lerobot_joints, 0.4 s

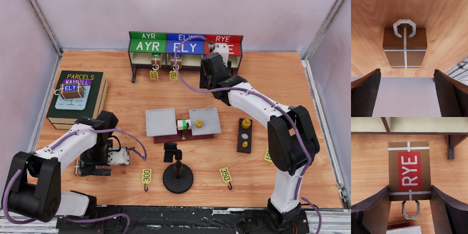R joints 29 110 83 -13 25 20, 479 -111 145, 82 -4 -58, -3 -100 1, 52. L joints -15 78 40 -59 -15 69, 173 338 56, -4 27 -96, -99 -10 2, 73. Camera -164 16 965, 50 1 -86, 2 -100 0
{"right_j1.pos": 28.9, "right_j2.pos": 109.9, "right_j3.pos": 82.9, "right_j4.pos": -13.4, "right_j5.pos": 24.6, "right_j6.pos": 19.8, "right_grip.pos": 57, "left_j1.pos": -14.9, "left_j2.pos": 78.1, "left_j3.pos": 40.3, "left_j4.pos": -58.9, "left_j5.pos": -14.7, "left_j6.pos": 69.2, "left_grip.pos": 80}

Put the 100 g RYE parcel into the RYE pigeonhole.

{"right_j1.pos": 27.2, "right_j2.pos": 115.4, "right_j3.pos": 89.2, "right_j4.pos": -14.3, "right_j5.pos": 24.5, "right_j6.pos": 20.0, "right_grip.pos": 43, "left_j1.pos": -14.9, "left_j2.pos": 78.1, "left_j3.pos": 40.3, "left_j4.pos": -58.9, "left_j5.pos": -14.7, "left_j6.pos": 69.2, "left_grip.pos": 81}
